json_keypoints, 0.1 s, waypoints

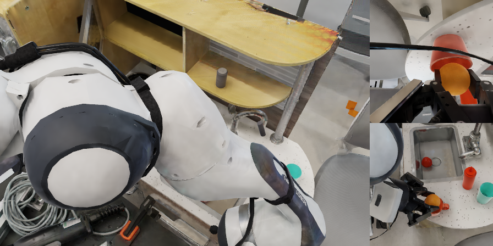R 545 -368 59, 66 13 -74, -18 98 1, 39. Camera 189 -356 896, 46 35 -82, 61 -79 0
{"arm": {"points": [465.9, -383.9, 148.0, 550.2, -397.3, 58.6, 539.5, -339.1, 59.3]}}

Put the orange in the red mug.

{"arm": {"points": [467.4, -384.9, 145.7, 547.7, -379.0, 56.1, 544.0, -359.3, 56.3]}}
